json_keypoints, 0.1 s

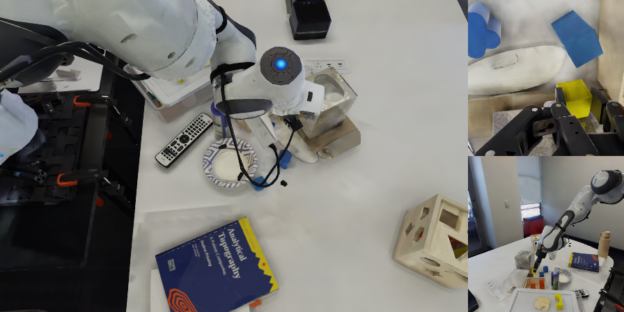R 664 70 79, 19 31 -93, -45 87 19, 32. Camera 493 -391 783, 3 44 -90, 100 -8 -1
{"arm": {"points": [640.3, 33.1, 190.7, 675.5, 47.0, 73.9, 651.8, 92.4, 83.8]}}

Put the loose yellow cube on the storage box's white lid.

{"arm": {"points": [616.0, 32.7, 256.3, 640.3, 58.5, 141.2, 631.2, 75.9, 144.9]}}
